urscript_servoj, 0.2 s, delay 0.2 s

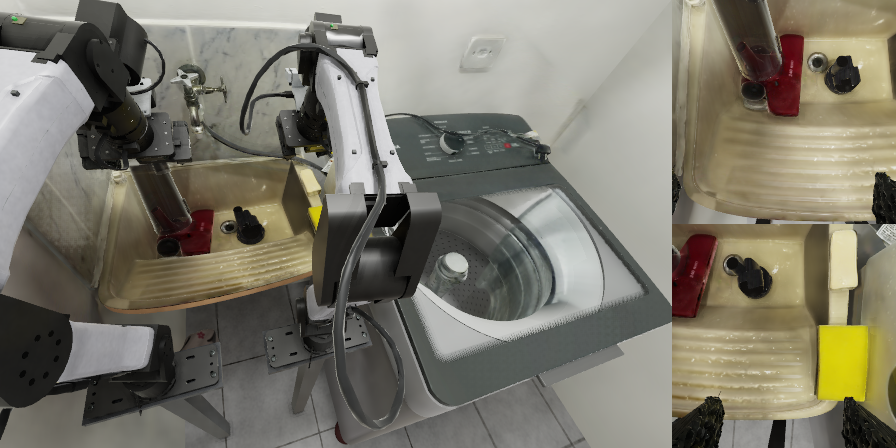R joints -8 74 85 -77 -6 -10, 272 -160 445, 41 6 -91, 6 -100 -4, 61. L joints -15 72 83 -73 -7 -14, 277 98 450, 48 1 -88, 1 -100 -1, 94. Camera -185 -32 820, 57 -29 -77, -29 -95 14
servoj([-0.1327, 1.2875, 1.4770, -1.3496, -0.1117, -0.1709]) # right
rq_move(90) # right
servoj([-0.2566, 1.2513, 1.4452, -1.2785, -0.1296, -0.2376]) # left
rq_move(0) # left

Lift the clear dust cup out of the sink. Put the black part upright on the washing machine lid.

servoj([0.0029, 1.2170, 1.1730, -1.0200, -0.0584, -0.0764]) # right
rq_move(92) # right
servoj([-0.1591, 1.1120, 1.0775, -0.8160, -0.1019, -0.1624]) # left
